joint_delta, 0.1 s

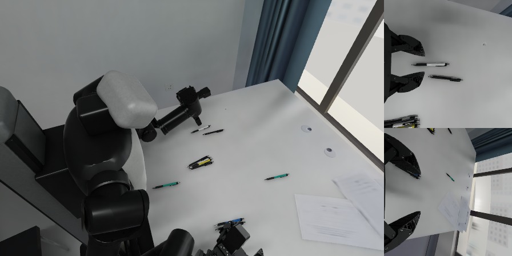R joints 19 -7 -29 -154 18 69 60, 374 -341 231, 79 21 -58, 27 -96 2, 92. L joints -27 0 10 -85 -98 85 -97, 465 363 79, 29 1 -96, 5 -100 1, 43. Camera 107 -495 1070, 23 62 -75, 93 -37 -2

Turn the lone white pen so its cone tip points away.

L483499500530515506522499
